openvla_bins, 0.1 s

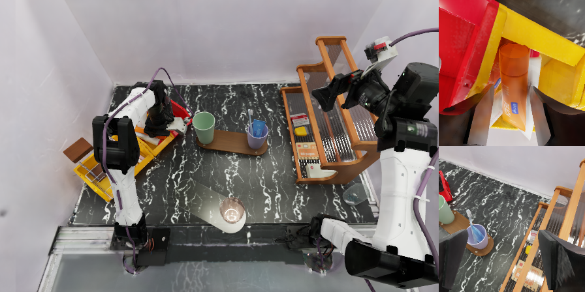R 298 -164 602, -42 -66 62, 90 -38 21, 89. L -271 -59 949, -3 52 85, -15 84 -52, 40. Camera 849, -2 -51 -86

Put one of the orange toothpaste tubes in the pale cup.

128 128 128 128 128 128 255 128 128 128 128 128 128 117
